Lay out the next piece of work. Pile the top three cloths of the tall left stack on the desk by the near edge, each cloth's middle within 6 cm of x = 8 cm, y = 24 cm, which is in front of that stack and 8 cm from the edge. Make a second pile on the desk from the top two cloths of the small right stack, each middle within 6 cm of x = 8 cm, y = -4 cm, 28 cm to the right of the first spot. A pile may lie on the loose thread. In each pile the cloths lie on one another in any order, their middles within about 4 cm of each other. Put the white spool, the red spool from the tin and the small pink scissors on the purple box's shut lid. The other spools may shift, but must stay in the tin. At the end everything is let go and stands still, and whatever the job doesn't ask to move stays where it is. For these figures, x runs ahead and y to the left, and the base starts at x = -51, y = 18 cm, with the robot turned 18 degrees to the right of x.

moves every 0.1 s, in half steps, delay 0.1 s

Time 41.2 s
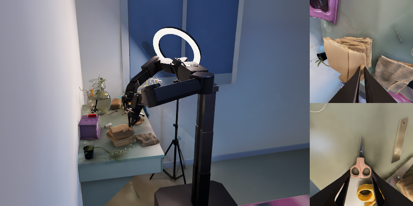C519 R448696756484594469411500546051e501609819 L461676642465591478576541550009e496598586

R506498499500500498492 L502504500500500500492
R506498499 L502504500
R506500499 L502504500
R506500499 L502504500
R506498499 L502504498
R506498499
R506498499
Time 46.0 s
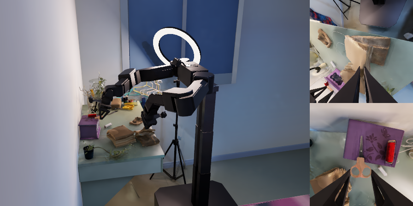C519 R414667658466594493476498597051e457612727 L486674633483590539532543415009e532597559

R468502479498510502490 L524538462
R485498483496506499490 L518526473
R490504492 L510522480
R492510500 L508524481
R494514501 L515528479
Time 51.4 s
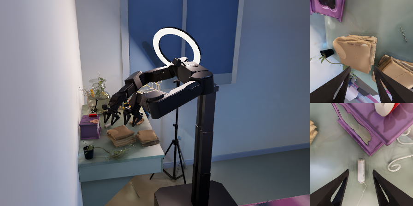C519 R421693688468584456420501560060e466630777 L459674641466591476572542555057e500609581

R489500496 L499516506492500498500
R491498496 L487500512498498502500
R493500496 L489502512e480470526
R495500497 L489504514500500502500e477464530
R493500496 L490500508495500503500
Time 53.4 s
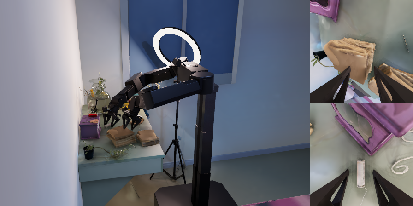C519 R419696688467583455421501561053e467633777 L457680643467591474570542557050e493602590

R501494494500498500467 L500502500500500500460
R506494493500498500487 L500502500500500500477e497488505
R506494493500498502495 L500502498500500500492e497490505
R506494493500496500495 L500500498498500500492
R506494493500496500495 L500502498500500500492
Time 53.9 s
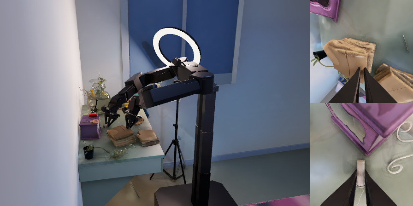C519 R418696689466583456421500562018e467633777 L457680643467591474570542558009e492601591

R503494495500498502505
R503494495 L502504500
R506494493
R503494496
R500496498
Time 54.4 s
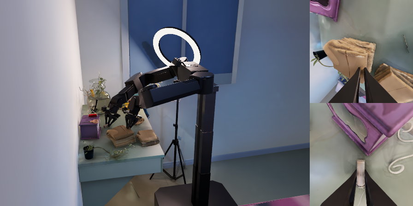C519 R419696689466583456421500561018e467633777 L457680643467591474570542558009e492601591

R498496498
hold
hold
R500480500 L509474506500516500492
R502460500 L516444511500532500492
R498442502 L516420511502538502492
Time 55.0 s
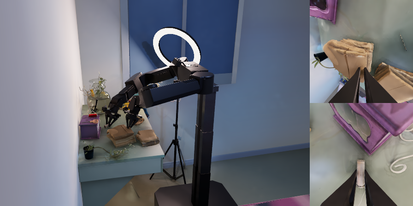C519 R420695688468584456420500560018e467632777 L458679645466591476575542551009e493599590

R490430500 L516416503502536502492
R486430509 L519420506504536503492
R485430511 L520418512504536503492
R488432510 L521426515502536502492e539438481
R488432508 L518432520503536505492
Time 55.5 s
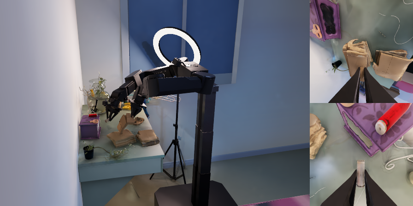C519 R422683687469584457419500559018e466627778 L464661649461591489589541521009e500584585

R488432508e503484515 L517454516501536504492
R484430507e503486513 L511474508502534502492
R480436500495506503500 L507484506502534502492
R475442495497506504500 L501482504501534504492
R476452489497510504500 L501482506501534504492
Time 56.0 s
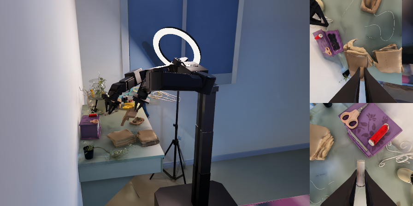C519 R421671687468585457420500560018e466624779 L470655654461592505591540488009e505577583

R477464485497518504500 L502484511501534504492
R481474482498518502500 L499484514501534504492e511504488
R482474480498516502500 L501484516503534505492e506508489
R475474481497516504500 L502490519505532503492
R472474480497516504500 L506496511502534502492
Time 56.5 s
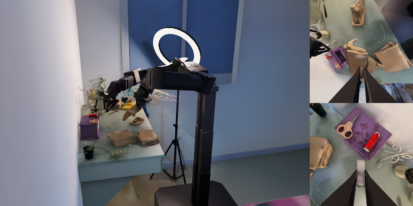C519 R418667683464585462429501570018e463622774 L473653660464591520580541456009e507575583

R469480481497518504500 L502498511502534502492
R463480482497520504500 L500498510502534500492
R465482482500520502500 L498500508502534500492
R465482482499520504500 L499504506502534500492
R465482482499520504500e490504461 L501506506502534500492e497538485
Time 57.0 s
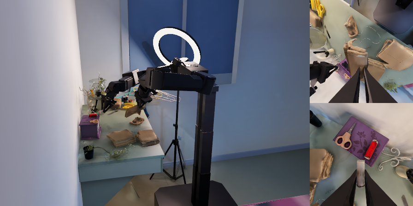C519 R414665678459585467439501579018e460622765 L475652662472591531559541431009e507576582

R464486484500520502500 L501506506502534498492e495544485
R467490483496522501500 L501504506505534497492
R468492485498522502500 L500502502504532499492
R468490485500520500500 L510514480504518501492
R467488483500520502500 L523530458
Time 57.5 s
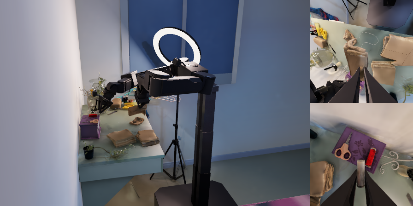C519 R410664672454585474452501588018e458623755 L475653664484591538533542415009e506583579

R462484486499522504500 L530540437
R466488487500520502500 L534540436
R466490489500520502500 L536540436
R465490491500522502500 L536540434
R467494493502522502500 L534540436
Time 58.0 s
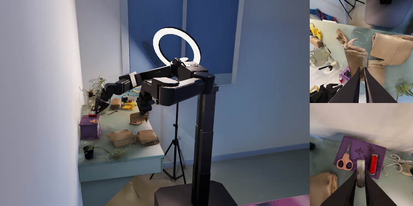C519 R405664667451585481465501594018e457622744 L480660650483590539532543415009e517590569

R469498493502520502500 L534540436
R468504495500514502500 L535544438e566534459
R466510497500510502500 L536546436e567534463
R468516506500508500500 L533546448503498495492
R476520507500506500500 L526540454
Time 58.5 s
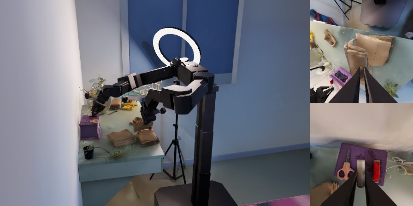C519 R400665664448585487474499597018e457622736 L485669635483590540531543415009e531596560

R480516508 L522536464
R488514508 L516526475
R490518508 L512524480
R491516506 L510524484
R490518508 L514526481
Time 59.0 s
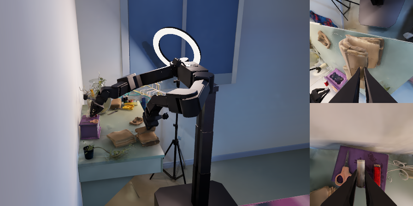C519 R398667663447584487475499597018e457623735 L489675630484590540531543415009e537598557

R490516508 L512524480
R490514508 L508520481
R491514506 L508520481
R492514507 L506520481
R492516507 L508522481
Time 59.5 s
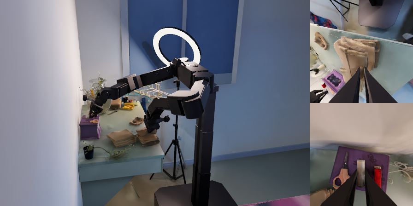C519 R397669663447584487475499597018e457624734 L490678628484590541530544415009e539599556

R492512509 L506518483
R492510509 L505512487
R494508507 L502508488
R494508507 L504508491
R494508507 L504506491
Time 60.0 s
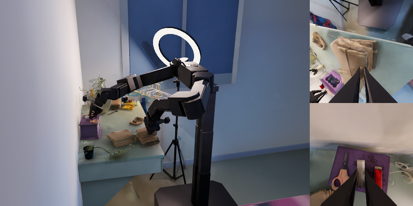C519 R397669663447584487475499597018e457624734 L491680627485590541531543415009e540600556

R494508507 L504508491
R494506507 L502506492
R497504504 L501502496
hold
hold
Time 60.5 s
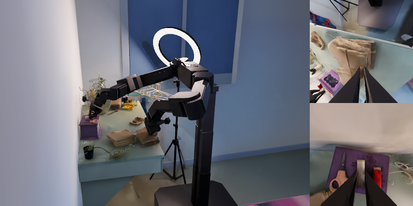C519 R396670664447584488476499597018e457625734 L491680626485590540532543416009e540600556

hold
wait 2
R500498500500500500514 L500498500500500500540
R500494500500500500513 L500496500500500500540
R506462501500500500509 L501462496500500500540
R514428503 L502428490500500500522
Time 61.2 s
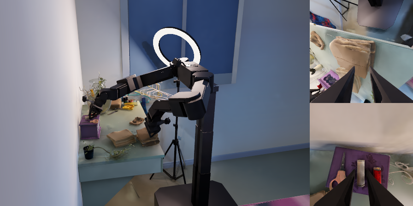C519 R397671664448585488477499597029e457624734 L492681625486591540533542416043e541599555

R524404503 L490402490501498506508
R531390507498496508500 L487396493500500510500
R518434510500496508500 L494438499501502506500
R505470505501494506500 L493472503501502506500
R499490506 L499492504
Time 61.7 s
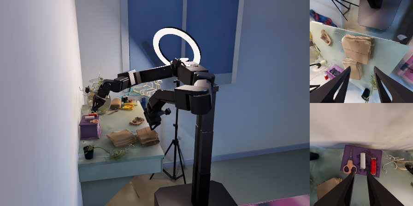C519 R403656664449585487477501597030e456616737 L492665622485591539535542416057e548593554

R498492508 L499492504
R498492510 L499492504
R498492510 L499492504
R496492507 L497492504
R498492502 L498496502
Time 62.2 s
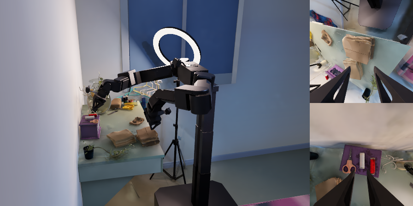C519 R403656665449585487476501597030e456616738 L492664622484591539534542416057e549593554

R500492500
R500494500
hold
hold
hold
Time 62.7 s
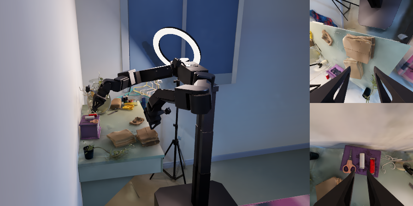C519 R403655665449585487476500597030e456616738 L491664622484591539534542416057e549593554

hold
hold
hold
hold
hold
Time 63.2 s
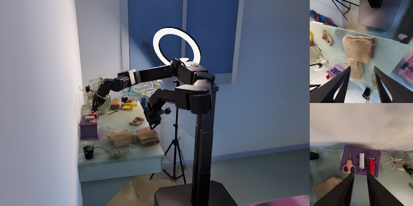C519 R402655665448585487476500597030e456616738 L491664622484591539534542416057e549593554

hold
hold
hold
hold
hold
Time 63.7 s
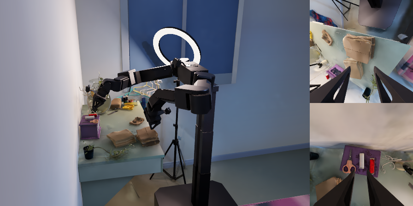C519 R402655665448585487476500597030e456616738 L491664622484591539534542416057e549593554

done
